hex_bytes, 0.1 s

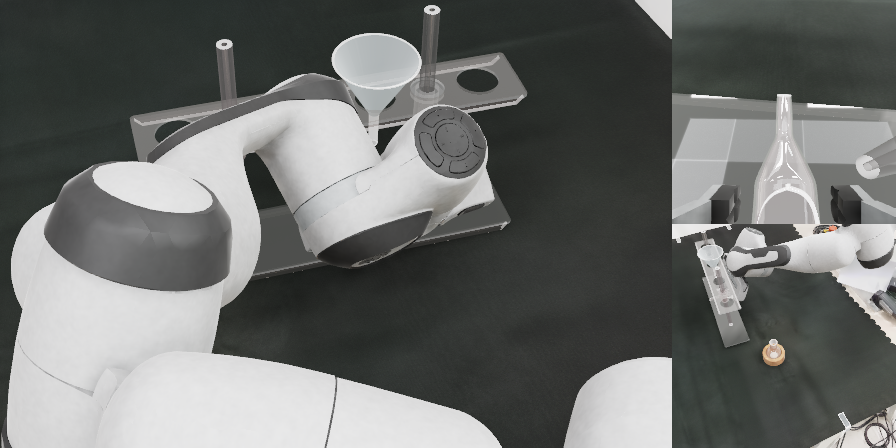R 50 868 836, -18 86 47, 94 0 35, 52. Camera 896, 0 72 69, 100 0 0

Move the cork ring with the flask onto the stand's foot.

7F67FD7E480080080050C
